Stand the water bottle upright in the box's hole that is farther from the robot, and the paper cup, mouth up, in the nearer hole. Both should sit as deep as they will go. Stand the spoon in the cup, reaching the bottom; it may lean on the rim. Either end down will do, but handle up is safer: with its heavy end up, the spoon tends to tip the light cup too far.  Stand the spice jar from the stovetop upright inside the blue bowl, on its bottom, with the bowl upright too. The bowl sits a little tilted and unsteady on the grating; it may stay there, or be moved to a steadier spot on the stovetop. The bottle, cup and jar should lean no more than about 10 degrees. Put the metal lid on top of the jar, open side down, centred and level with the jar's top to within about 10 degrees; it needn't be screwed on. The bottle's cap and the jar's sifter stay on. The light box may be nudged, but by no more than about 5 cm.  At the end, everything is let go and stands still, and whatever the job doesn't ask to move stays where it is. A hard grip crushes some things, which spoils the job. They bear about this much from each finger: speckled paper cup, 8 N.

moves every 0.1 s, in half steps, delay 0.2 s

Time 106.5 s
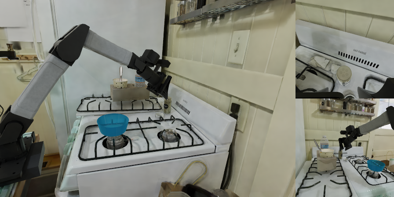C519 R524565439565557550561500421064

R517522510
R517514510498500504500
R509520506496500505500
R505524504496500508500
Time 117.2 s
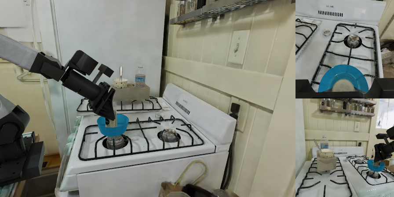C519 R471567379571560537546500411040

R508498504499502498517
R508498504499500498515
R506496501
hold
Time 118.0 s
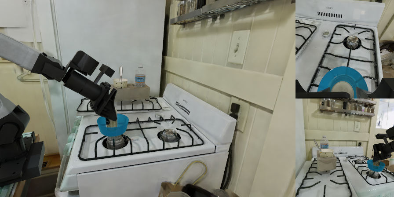C519 R473567379572559536546499411056

hold
hold
R494504499
R494506499
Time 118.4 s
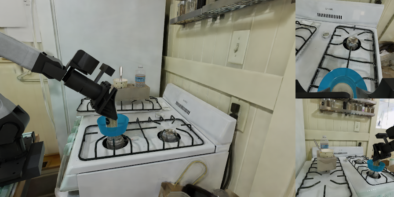C519 R473567379573558536546499411056

R494506499
R496504498
R497504499
hold
hold
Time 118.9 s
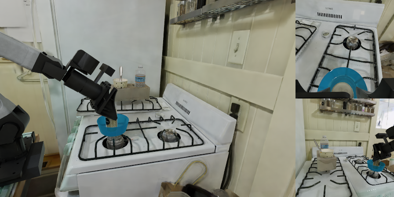C519 R473567379572559536546499411056

hold
R494490499499500503500
R491480497
R491454497
R492430498501498502500
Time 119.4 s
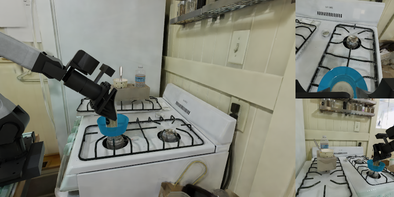C519 R472567379571561536546499411056

R505416514503492498500
R515420526505484497500
R527444542505476497500
R538468554505470497500
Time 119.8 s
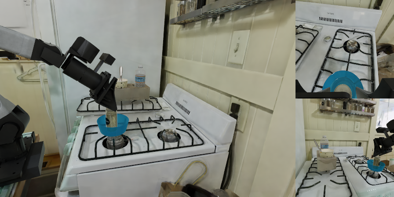C519 R474556380572559537547499412056

R536484553505472497500
R547486557506470491500
R560476566511466485500
R564470565514468481500
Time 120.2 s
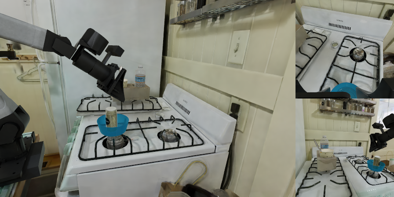C519 R479552387566559546557500418056

R570478566514464481500
R573486564514462481500
R565488552512466482500
R565500548512464482500
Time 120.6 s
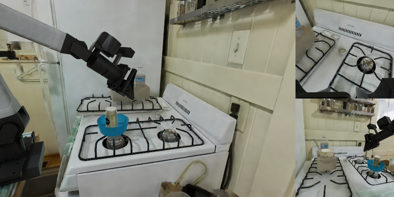C519 R488553397558556559571501430056

R563508546512460482500
R557504541512466482500
R558516538511466485507
R555522537511462485507
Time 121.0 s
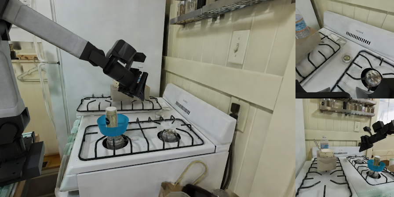C519 R495557403550553569580501441056

R553516531510468486506
R553526531511468488500
R547528529510468490500
R545522527510470490500
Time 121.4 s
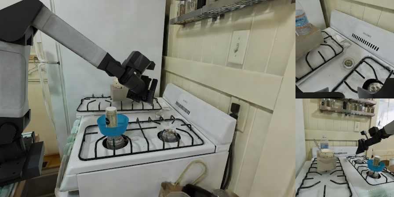C519 R503564408538550578589501455063

R542522522509474492506
R534516518507478493506
R530514516505480494500
R524516510505484497500
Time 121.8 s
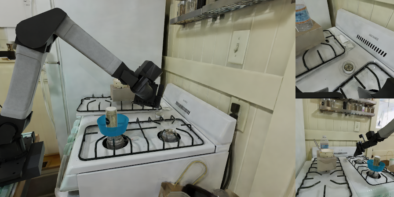C519 R510569412529547584594500467069

R517520503504488499500
R510518498504492502500
R509516496502494503500
R514512495
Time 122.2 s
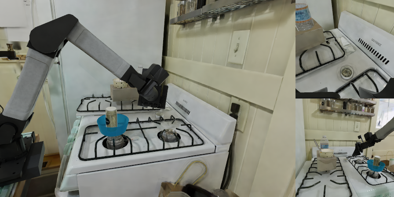C519 R513571414524545586596499473069

R518512497
R519514496
R515516494
R512514492
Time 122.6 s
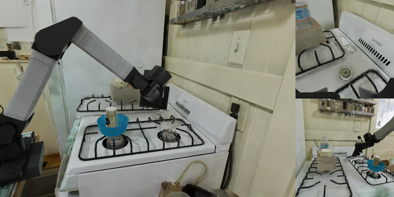C519 R515572415523545586597499475069

R506510491
R506508491
R505506494
R505506494
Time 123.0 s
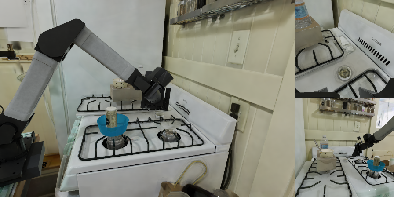C519 R515573415523545586597499475069

R504506492
R502504496
hold
hold
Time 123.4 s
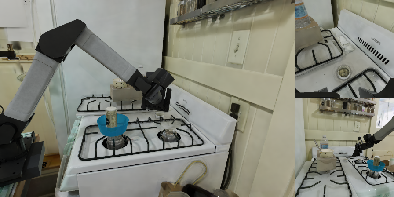C519 R516574414523545587597500475069

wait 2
R508504512501502497500
R515506521
R521514534
R525518546501504497500
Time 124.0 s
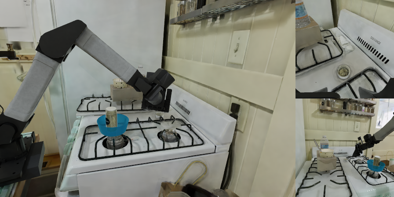C519 R517574414522544587597500475069

R520522557501504497500
R519524560501506497500
R517516542501506494500
R519512531501506494500
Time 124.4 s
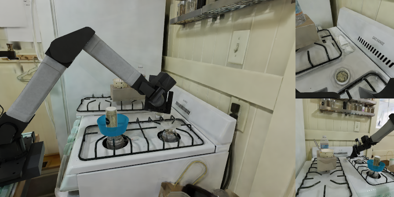C519 R519578420521544587597501476069

R520510525501506494500
R519506521501506494500
R516510523502506496500
R510512525
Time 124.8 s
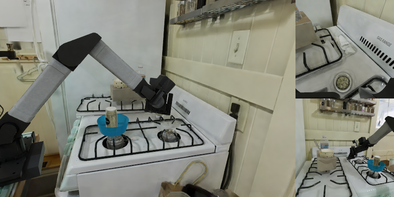C519 R520582425522544587597501475069

R509510523
R509508520
R508506519501504497500
R511506519
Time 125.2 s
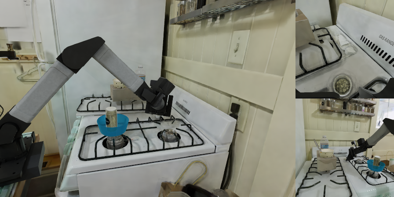C519 R520585427521544587597501475069

R510504518
R509506516
R506506515501502497500
R506502513
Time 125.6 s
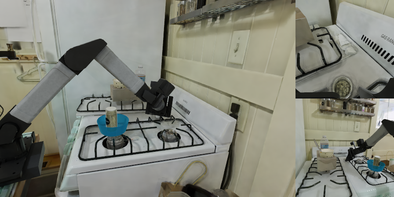C519 R520586429521544587597501476069

R507500510
R507496510
R506496508
R504496509
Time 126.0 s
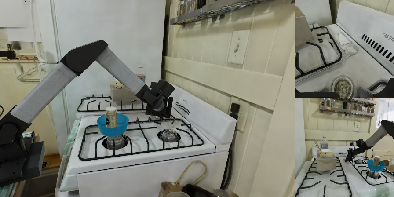C519 R521587429521544587597501476069

R504498509
R503498508
R503500505
hold
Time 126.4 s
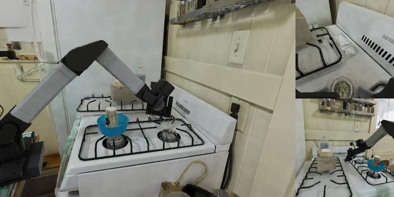C519 R521587430522544587597501476069

hold
hold
hold
hold
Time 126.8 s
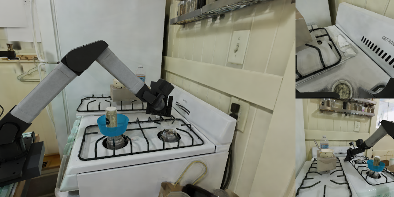C519 R521587431523544587597500475069

hold
R499500498498500501495
R499500498498500501495
R499500498498500501490
R499500498498500501490
R499500498498500501490
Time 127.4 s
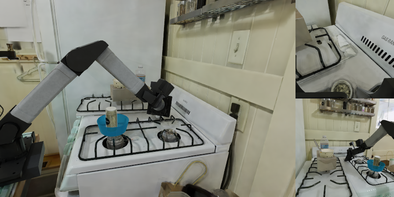C519 R521587431523544587597500475061

R499500498500500500490
R497502499498500501490
R497502499498500501490
R497502499500500500490
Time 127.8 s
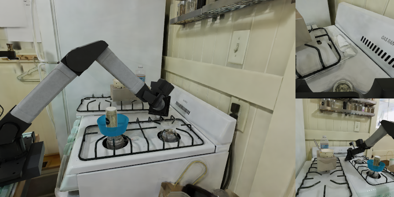C519 R522587431523544587597500474042

R497500499500500500495
R497502499500500500495
R495490493496502505495
R493478486491506508505
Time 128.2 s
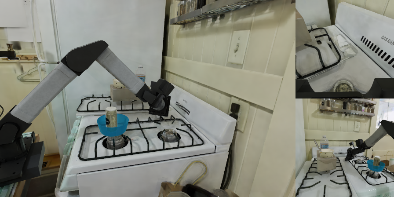C519 R522587431523544587597500474041

R488456476486510515500
R482434466482512520500
R475416464479516522500
R475400464479520519500
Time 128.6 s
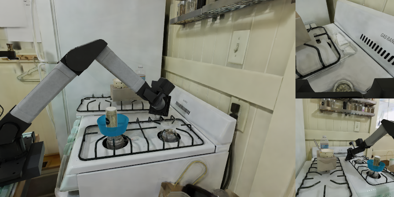C519 R521586429523549584596503472041

R457414469476522521500
R435440469472524527500
R416468470468526532500
R407486474468528534500
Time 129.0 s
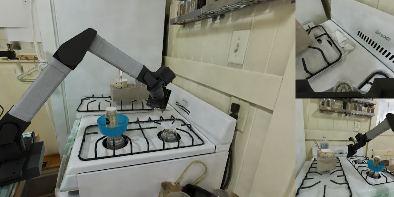C519 R516576424523562575592511462041

R403490472466528536500
R402490468466530536500
R408480469468530532500
R413472473469530529500
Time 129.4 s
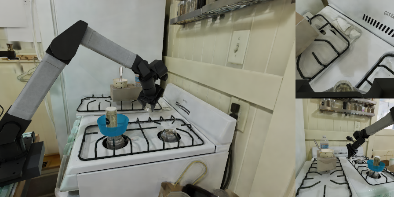C519 R503576423519578560585518450041

R415468476471530528500
R416464478471530528500
R420468480472530527500
R420474480471530528500
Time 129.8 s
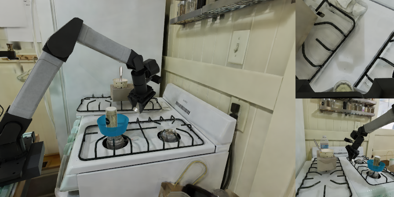C519 R489577420510590543575521437041

R418482479471530528500
R416488480469530529500
R414490482470530530500
R415490483468530532500
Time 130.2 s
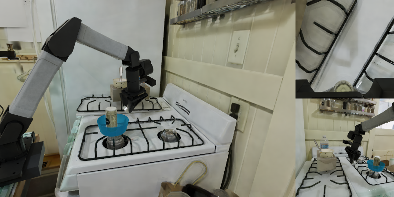C519 R478576418503596529565520427041

R417494485468530532500
R415498483467530533500
R410504482466530536500
R408504483466530536500
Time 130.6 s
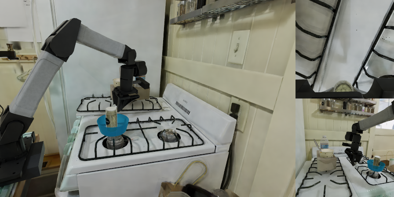C519 R464575416489599512551516416041

R409506485468530534500
R412506488471528535500
R430506490479522529500
R437512490479522529500
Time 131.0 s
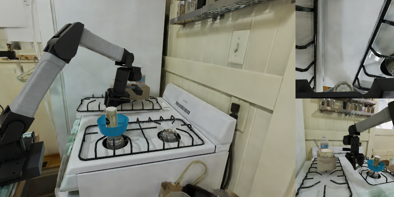C519 R452575414475597498539508408041

R444516493479522526500
R456514496485516520500
R472520502489514515500
R487522509494510512500
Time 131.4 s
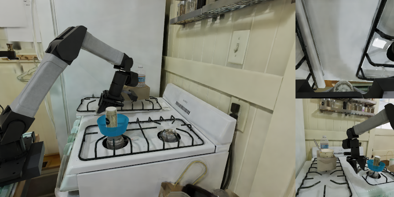C519 R445577412465593490531502405041

R495526511495510511500
R498518511498508508500
R502512510502508503500
R504508509504506502500
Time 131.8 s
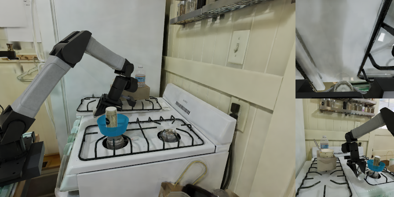C519 R444581412460591487529499404041

R505512511504506499500
R505518511504504499500
R504520509
R503520508504504502500
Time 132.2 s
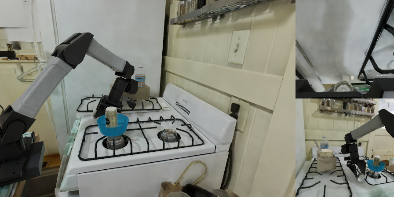C519 R444582412459590486528498404041

R502518506
R499514506
R500512507
R500510507
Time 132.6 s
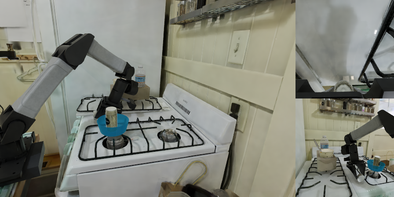C519 R444583413459590486528498404041

R500510507
R501510504
R499506503501502502520
R501504502500502500520
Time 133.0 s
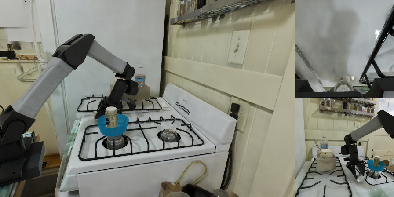C519 R444584413459590487528499404041

R501500502500502500515
hold
hold
hold
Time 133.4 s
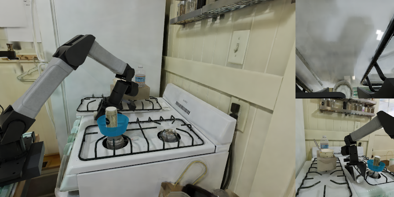C519 R444585414458590488527500404061

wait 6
R507504503502500489500
R512508506504502478500
R516508509509502464500
R520496515513502452500
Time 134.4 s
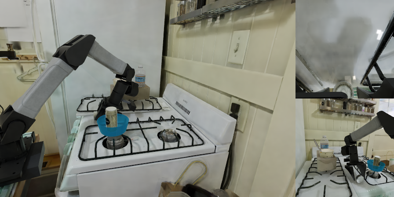C519 R444586413459590488525499403060

R524484520521500442500
R524482525520500438500
R523482523520500438500
R526484523520502438500
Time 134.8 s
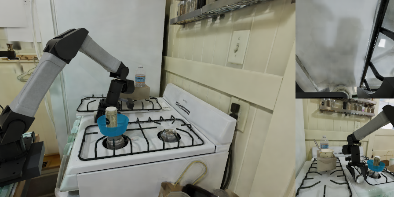C519 R444587412474596491524498403060

R526484521520502438500
R525482519521504439500
R526478521521504439500
R525474522523504438500
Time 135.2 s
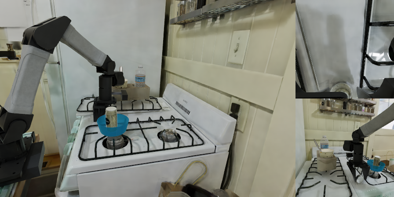C519 R443586412502600498524498403060

R525474522523504438500
R524472520523504438500
R526472521523504438500
R526470521523506438500
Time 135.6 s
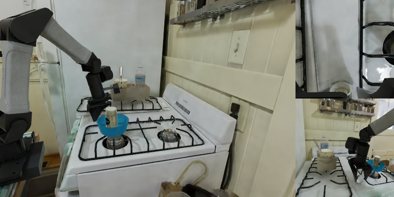C519 R443586412525597505524499403060

R525470519523506438500
R524468520523508438500
R523466518526508439500
R523464518526508439500
